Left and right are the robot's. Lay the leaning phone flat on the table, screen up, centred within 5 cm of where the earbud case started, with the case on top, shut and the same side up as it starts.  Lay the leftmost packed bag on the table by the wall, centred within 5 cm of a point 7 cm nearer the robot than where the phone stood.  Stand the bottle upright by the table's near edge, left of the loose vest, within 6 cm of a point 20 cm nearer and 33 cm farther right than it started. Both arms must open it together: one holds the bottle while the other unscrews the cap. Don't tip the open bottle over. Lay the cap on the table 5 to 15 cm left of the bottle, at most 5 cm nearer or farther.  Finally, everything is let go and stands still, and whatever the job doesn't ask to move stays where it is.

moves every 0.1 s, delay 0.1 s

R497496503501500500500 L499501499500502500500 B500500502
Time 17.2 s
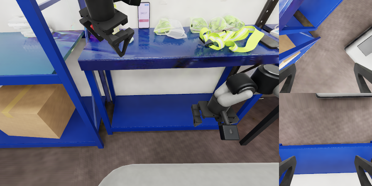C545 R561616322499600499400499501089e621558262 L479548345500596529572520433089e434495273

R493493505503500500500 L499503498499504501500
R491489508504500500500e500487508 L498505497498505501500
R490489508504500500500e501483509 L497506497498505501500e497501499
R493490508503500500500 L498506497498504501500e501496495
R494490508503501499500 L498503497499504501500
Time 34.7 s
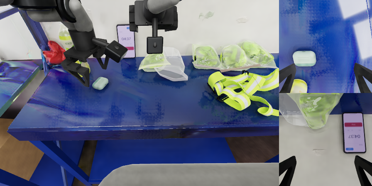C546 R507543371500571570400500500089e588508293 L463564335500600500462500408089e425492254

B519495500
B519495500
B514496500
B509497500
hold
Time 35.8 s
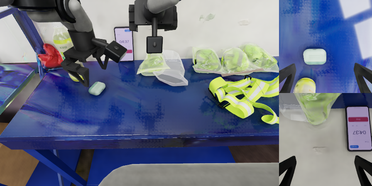C545 R503544374499570571400499500089e583509295 L458566337500600499462499407089e421494257

R491507506500497500500 L497510508
R491507506500497500500 L497509508
R490507507500496500500 L496510509
R490509508499496499500 L495511510
R490509508499496500500 L496512509500501500500
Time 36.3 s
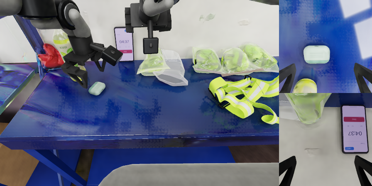C545 R499547378496570571400500494089e580512298 L455571341500600499463499407089e421496260

R489508508500495500500 L496511510
R489508508500495500500 L496511510
R492506506500497500500 L498508508
R491506506499497500500 L500507506
R491506507499496500500 L501507505
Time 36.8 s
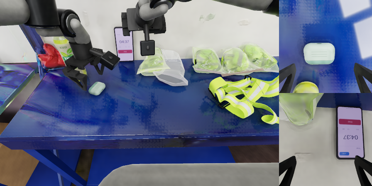C545 R495550381492571570401500488089e577514301 L453576344500600498462498407089e421497264

R490507507500496500500 L501508505
R491506506500497500500 L501508504
R491505506500497500500 L500507503
R492504506500497501500 L500507502
R493504505500497501500 L500506502
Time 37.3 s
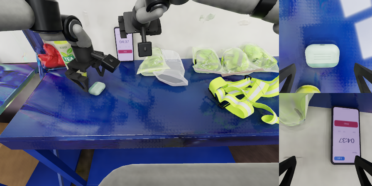C545 R492553385488570570401500483089e573516303 L453579346500600499462499407089e421499266

R494504504 L501506502
R495504504499498500500 L500506502
R495502502 L500505502
R495502503500498500500 L500506501
R495502503 L501506500
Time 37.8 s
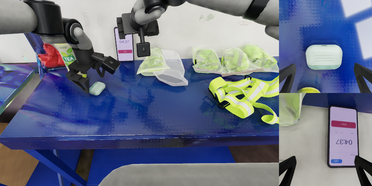C545 R490555387487571570402500481089e571517305 L453581346500600499462499408089e421499267

R495503503 L501507500
R496502502500498500500 L500507500
R496502502 L500507500
R496502503500498500500 L500507500
R495503503 L500507500
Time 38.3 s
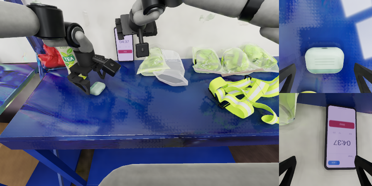C545 R489556388485570570402501479089e570518306 L453584346500600499462499408089e421500268

R495503503499498501500 L500507500
R495502503 L500507500
R496502503500498500500 L500507500
R496502502 L499506500
R497502500 L499504500
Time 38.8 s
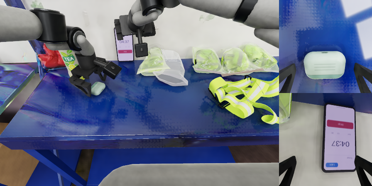C545 R487557390484570569403500476089e568519306 L453586346500600499461499408089e421501268

L499502501
L500502501
L500502501
hold
hold
hold
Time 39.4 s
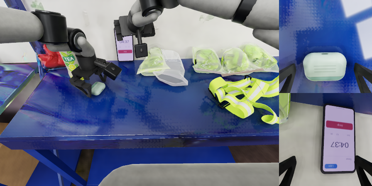C545 R487557390483571569403500476089e568519306 L453586346500600499461499408089e421501269

hold
L500501499501501500460
L501502499501501500460
L502501499500500500460
L502500499500500500460
L501500499500500500460
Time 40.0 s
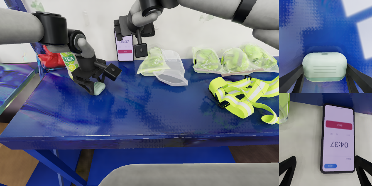C545 R487557390483571569403500476089e568519306 L453587346500600500461500408060e421501269

L502500499500500500460
hold
hold
R497502501500502500500 L500494499
R494504503500504500500 L499488499
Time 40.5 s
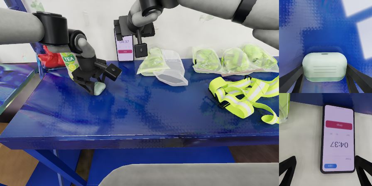C545 R486557390483571569403500476089e567519307 L453587346500600500461500408060e421501268

R493505503500505500500 L499483499
R495505504500506500500 L498481499
R498505503500505499500 L499485499500501500490
R498505503499505499500 L496486498500502499490
R497506503499505499500 L492487496500503499490
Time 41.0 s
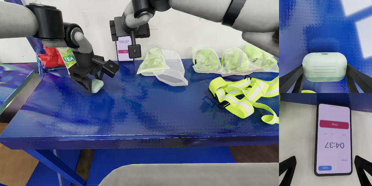C545 R483558391487570570402500482089e563521308 L452582345499600499460499408060e421499265

R495507503500506500500 L489486495
R494507502500506500500 L488486495501502500490
R495508502499505499500 L489487494
R496507503499506499500 L489487494500502500490
R496506504500506499500 L488488494500502501490
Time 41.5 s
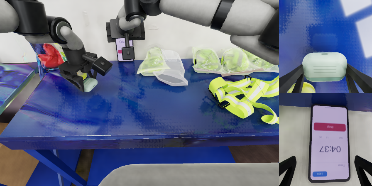C545 R480561393493571570400499490089e559522309 L447578342501600499458499409060e419498260

R497505502500504499500 L490490496
R499505501500504499500 L489491495501502501490
R501504503500504499500 L488493493500503500490
R500505503500504499500 L486492492500503500490
R500505502500503499500 L485493492
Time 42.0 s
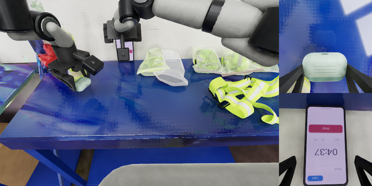C545 R477562394496571570400499495089e555523310 L443575339501600499454500411060e418498255

R500504501500503499500 L484493492500502501490
R501504502500504499500 L484494492
R501504503500504499500 L484495492500502501490
R500504502500503499500 L485495492
R501505503 L485494492500502501490
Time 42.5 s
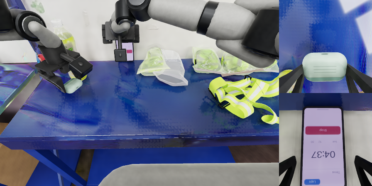C545 R476563394498571570400499498089e553524310 L437573335501600500451500413060e417498250

R503505503 L484494492
R504505504 L484494492500502501490
R503505504 L484494492500502501490
R502505503 L485494492500502501490
R500504502 L486494492
